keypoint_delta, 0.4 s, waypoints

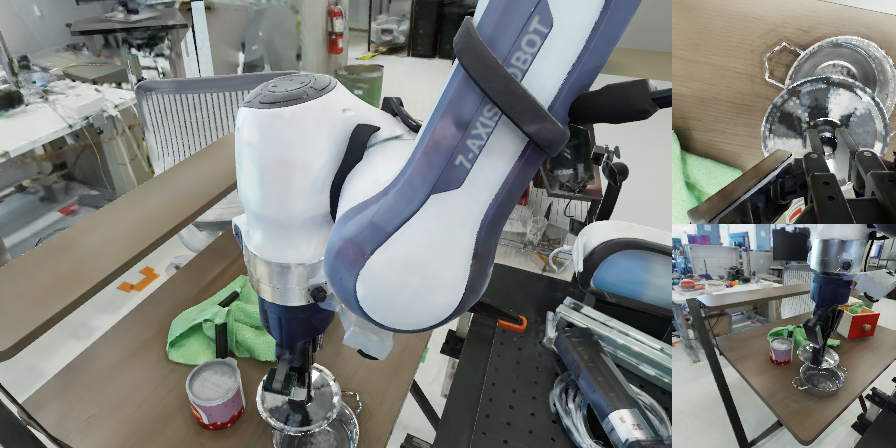R -41 448 331, -2 100 1, -26 1 -97, 17. Camera 528, 0 56 83, 100 0 0

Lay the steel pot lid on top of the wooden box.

R493431654492500481519500513
